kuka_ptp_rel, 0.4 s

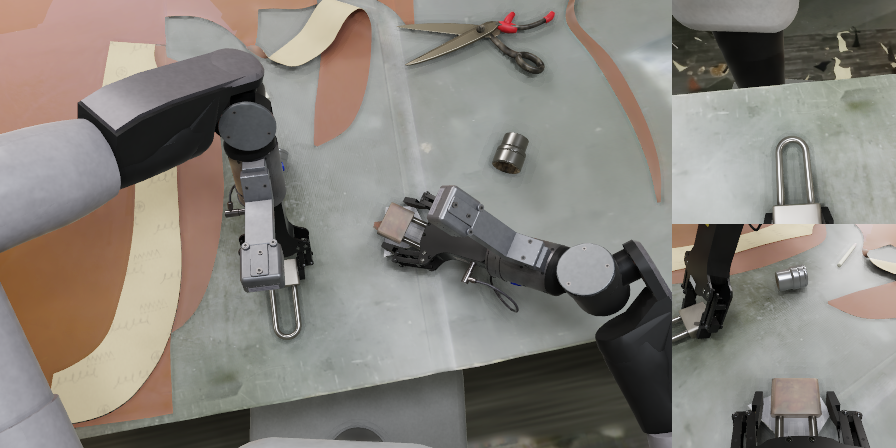R joints -7 42 -11 -125 17 40 43, 354 -63 28, 37 73 -57, 89 -45 0, 60. L joints -109 22 137 -86 -38 -44 -70, 294 101 17, -52 -7 -85, -12 99 0, 47. Camera 154 6 867, 24 3 -97, 0 -100 -3

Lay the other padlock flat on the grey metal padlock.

R: PTP_REL {A1 -0.84, A2 0.68, A3 1.59, A4 -1.01, A5 0.77, A6 0.44, A7 0.49}
R: GRIP(61.5)
L: PTP_REL {A1 -0.61, A2 0.11, A3 -0.16, A4 -0.26, A5 -0.71, A6 0.10, A7 -0.65}
L: GRIP(32.8)
